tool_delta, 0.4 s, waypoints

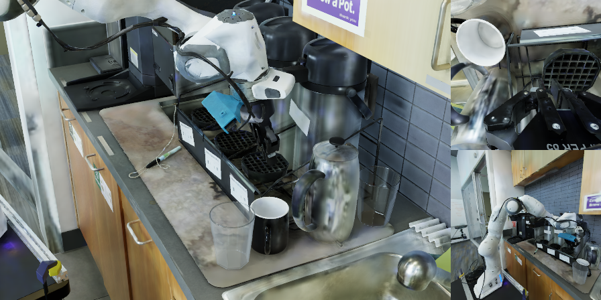R 95 665 1180, 24 97 9, -33 -1 94, 19. Camera 973, 0 48 88, 100 1 0

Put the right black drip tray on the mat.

R494497535500500500499
